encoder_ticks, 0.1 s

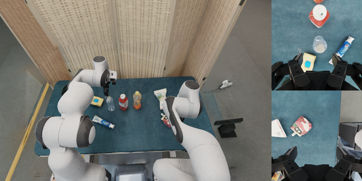R joints -3 -40 -6 -153 -4 113 38, 326 -307 302, -1 1 -100, -100 0 1, 85. L joints -9 5 0 -117 0 122 34, 559 163 260, 0 0 -100, -100 -4 0, 65. Camera -115 -26 1236, 57 -2 -82, -3 -100 0
2010,1597,1974,305,2007,3331,2480,85,1943,2101,2053,714,2044,3435,2438,65

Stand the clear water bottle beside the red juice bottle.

2010,1597,1974,305,2007,3331,2480,85,1942,2095,2053,707,2045,3437,2437,65
